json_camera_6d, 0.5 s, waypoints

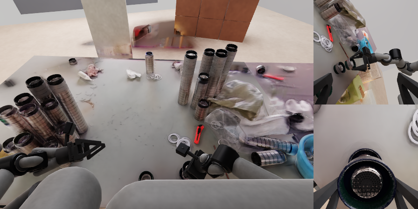R 146 276 661, -25 53 81, 58 -59 56, 67. L -205 147 560, 94 -22 25, 17 -32 -93, 88. Base. Camera 771, 0 -69 -72
{"right": {"position": [0.146, 0.276, 0.661], "rotation": [-0.776, -0.611, 0.157, 0.579, -0.591, 0.561], "gripper": 0.067}, "left": {"position": [-0.205, 0.147, 0.560], "rotation": [-0.289, -0.920, 0.264, 0.173, -0.322, -0.931], "gripper": 0.088}, "base": [0.000, 0.000, 0.000]}

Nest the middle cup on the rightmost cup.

{"right": {"position": [0.157, 0.292, 0.668], "rotation": [-0.778, -0.603, 0.175, 0.580, -0.584, 0.567], "gripper": 0.057}, "left": {"position": [-0.205, 0.147, 0.560], "rotation": [-0.290, -0.919, 0.265, 0.173, -0.323, -0.931], "gripper": 0.088}, "base": [0.000, 0.000, 0.000]}
